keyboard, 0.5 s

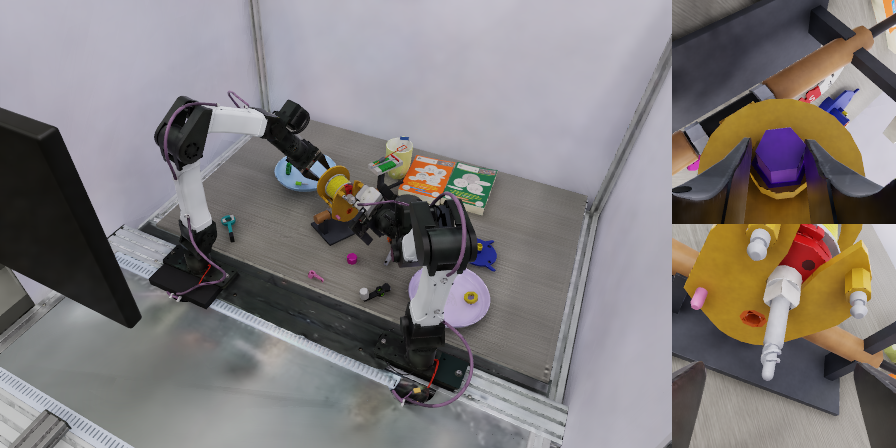R 77 873 971, -61 14 78, 62 -53 58, 86. L -29 868 1115, 59 78 19, 66 -61 44, 27. Camera 1006, 0 69 73, 100 0 0

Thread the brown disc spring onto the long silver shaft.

L> a3 f1 w11 i2 q2 j1 z11
